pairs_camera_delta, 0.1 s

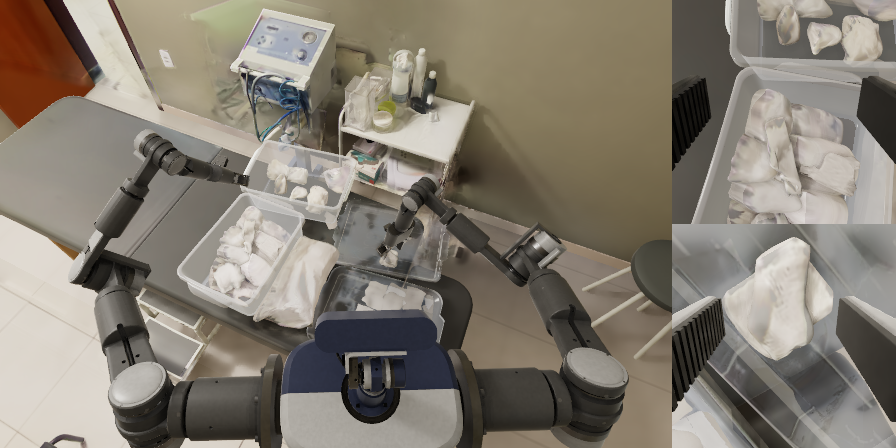R 188 95 1378, -5 46 88, 83 -47 29, 60. L -303 -134 1212, 15 0 99, 97 20 -15, 73. Camera 1276, -2 -56 -83

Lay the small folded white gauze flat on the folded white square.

R: position x=-18 y=-43 z=-9 rotation rx=+0.3 ry=+0.2 rz=+0.0 grip=+14 | L: position x=+2 y=+1 z=+2 rotation rx=-0.2 ry=+0.0 rz=+0.0 grip=+2
